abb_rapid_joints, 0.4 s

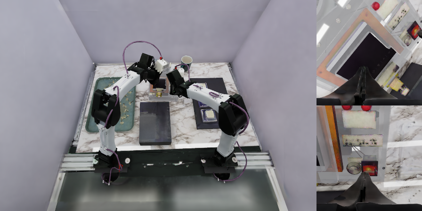R joints 35 108 82 -25 25 28, 415 -70 115, 70 -1 -71, -2 -100 -1, 0. L joints -25 116 100 -28 22 19, 462 37 154, 44 -61 -66, -81 -59 1, 0. Camera -111 45 851, 49 -1 -87, -1 -100 0
T_ROB_R: MoveAbsJ [35.5,108.3,82.4,-25.1,24.8,28.1], vmax, fine, tool0;
T_ROB_R: g_MoveTo 0.0;
T_ROB_L: MoveAbsJ [-25.0,116.2,100.0,-28.4,22.4,19.0], vmax, fine, tool0;
T_ROB_L: g_MoveTo 0.0;

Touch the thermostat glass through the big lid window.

T_ROB_R: MoveAbsJ [34.4,109.7,86.1,-27.0,25.0,27.3], vmax, fine, tool0;
